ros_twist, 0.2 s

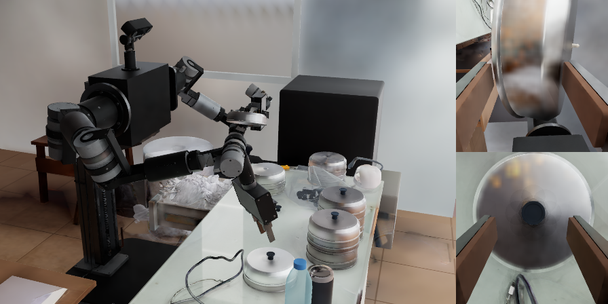R 692 -509 148, 24 24 -94, 71 -71 -1, 44. L 438 148 268, 4 -100 1, 0 1 100, 42. Camera 1021 -1742 852, -32 88 -34, 94 34 0

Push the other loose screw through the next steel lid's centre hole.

right_twist: {linear: {x: 0.000, y: 0.000, z: 0.000}, angular: {x: 0.00, y: 0.00, z: 0.00}}
right_gripper: {position: 0.044}
left_twist: {linear: {x: 0.027, y: 0.016, z: -0.051}, angular: {x: 0.15, y: 0.01, z: 0.04}}
left_gripper: {position: 0.000}
